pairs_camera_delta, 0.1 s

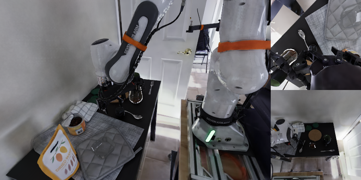R -111 101 684, 6 82 57, -82 37 -44, 76. Camera 547, -3 -84 -54

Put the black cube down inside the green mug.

position x=+9 y=-12 z=+21 rotation rx=-1.2 ry=+0.2 rz=+1.3 grip=-1
